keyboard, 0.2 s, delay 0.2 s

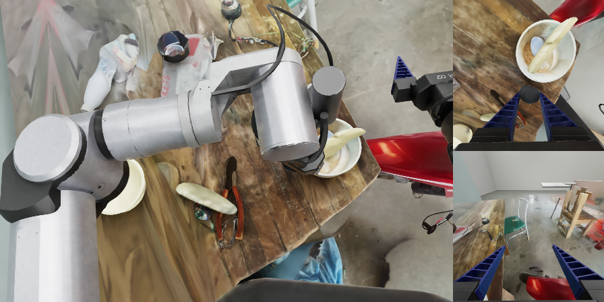R 261 522 377, -4 27 96, 100 -1 4, 103. L 12 622 240, 7 99 15, 81 3 -58, 43. Camera 714, -17 90 39, 98 18 0

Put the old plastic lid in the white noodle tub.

L> d17 r2 w1 i1 q8 l1 x43
